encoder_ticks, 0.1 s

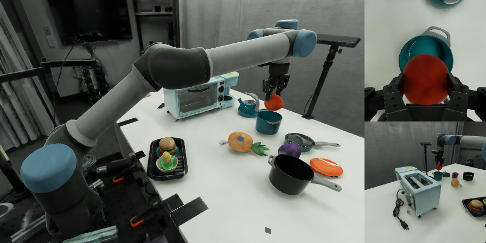R joints -192 -33 27 -86 -90 265, 864 -39 184, 3 -1 -100, 99 -11 3, 51. Camera 121 -479 512, 44 75 -50, 85 -53 -5
-132,1674,2359,1067,1025,5061,51

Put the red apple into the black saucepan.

-133,1671,2362,1065,1026,5061,28
